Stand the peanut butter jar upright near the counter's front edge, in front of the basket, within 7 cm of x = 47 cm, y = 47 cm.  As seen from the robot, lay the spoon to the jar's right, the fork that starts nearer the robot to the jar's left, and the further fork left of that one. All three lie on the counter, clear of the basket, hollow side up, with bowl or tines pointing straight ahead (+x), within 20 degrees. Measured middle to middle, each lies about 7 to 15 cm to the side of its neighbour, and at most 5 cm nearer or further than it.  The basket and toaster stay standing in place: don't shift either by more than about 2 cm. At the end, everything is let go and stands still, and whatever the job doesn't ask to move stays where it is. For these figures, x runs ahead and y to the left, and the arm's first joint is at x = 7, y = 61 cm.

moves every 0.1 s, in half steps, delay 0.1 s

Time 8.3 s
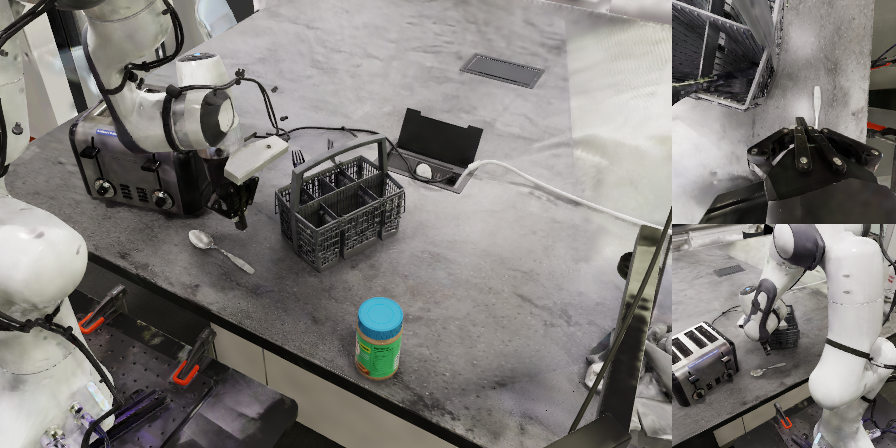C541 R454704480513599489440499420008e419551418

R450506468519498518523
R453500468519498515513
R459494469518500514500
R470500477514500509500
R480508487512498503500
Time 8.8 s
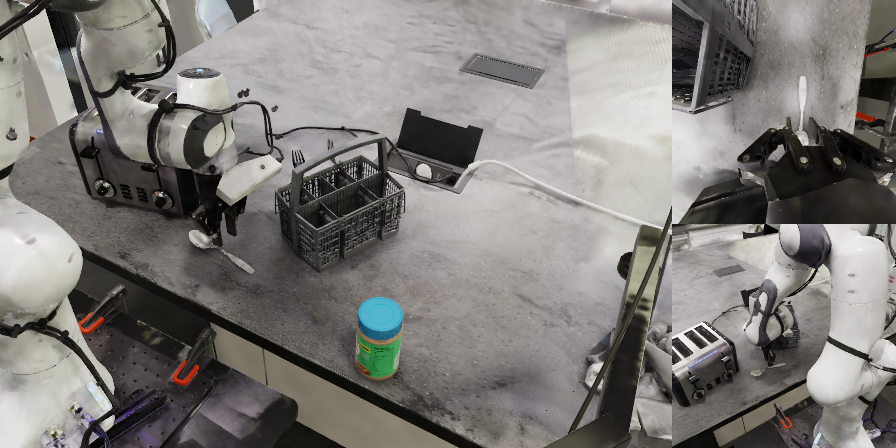C541 R446707475501600495440496420036e421550416

R492520496510498500500
R496530501509498498500
R501538504507498500500
R502542506506500498500
R506536505
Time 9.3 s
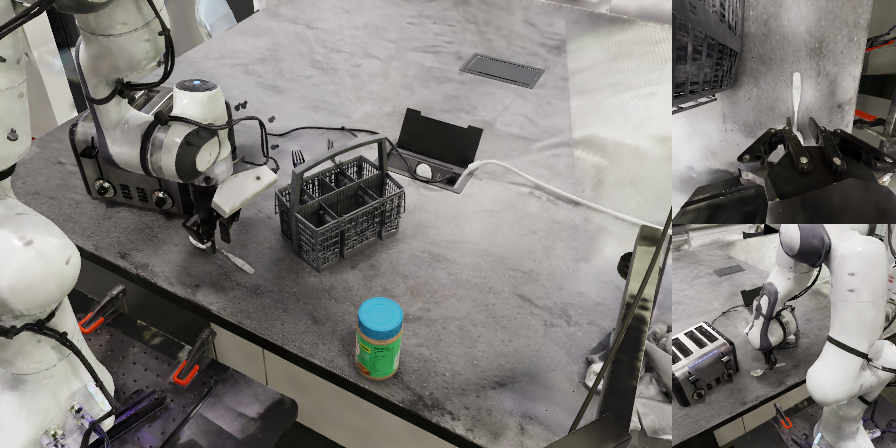C541 R443711473499600498440497420036e422550416

R509530508
R508522511505498496500
R508514514505498496500
R509510516505496496464
R511506517504496495464
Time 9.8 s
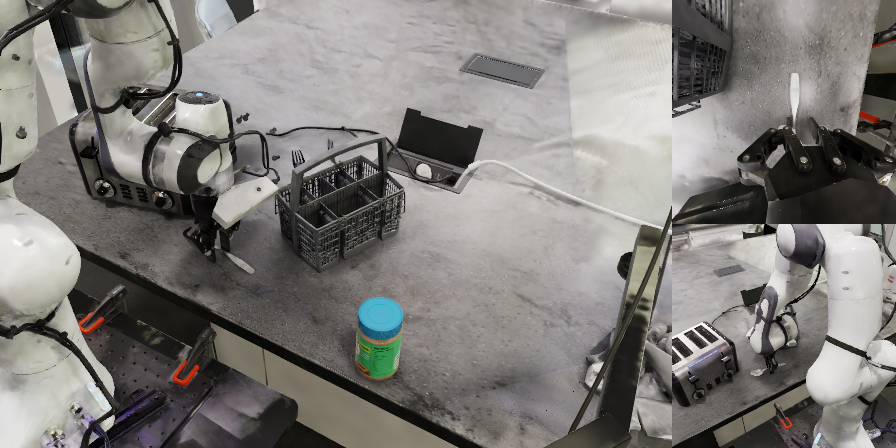C541 R443715472498600498439497421034e424553419

R509506516504496495467
R509506516504498495478
R508506514505498496488
R507506512
R504504509
